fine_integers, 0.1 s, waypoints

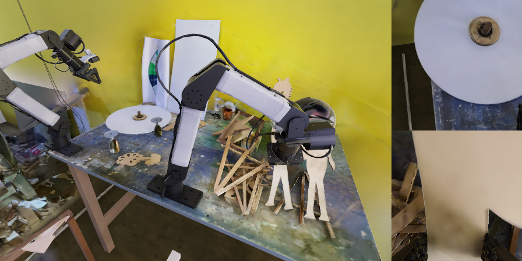R 205 -622 104, 55 4 -83, 25 -96 12, 41. L 241 297 270, 57 -9 -81, -16 -99 0, 92. Camera -400 -589 535, 78 38 -50, 44 -90 0
20523,-62201,10352,29311,4317,8964,4090,24122,29681,27031,29360,-2318,9379,9235

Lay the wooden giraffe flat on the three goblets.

19712,-62154,15074,28919,4528,9074,0,24134,29681,27087,29457,-2406,9206,9256
